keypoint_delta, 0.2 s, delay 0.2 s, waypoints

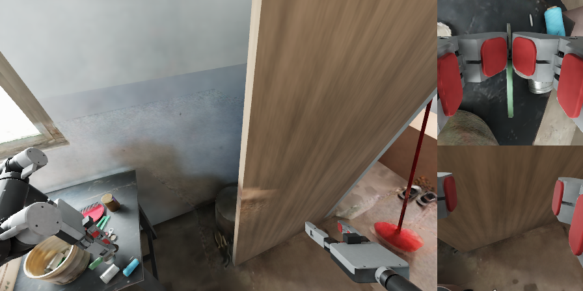R 409 734 307, 0 67 74, 100 -1 1, 106. L -410 790 239, 44 89 -16, 58 -41 -71, 5. Base. Camera 837, 0 70 72, 100 0 0

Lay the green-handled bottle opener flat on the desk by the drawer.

R500500500499501500499500501 L495521501502499502507496495 B500500500
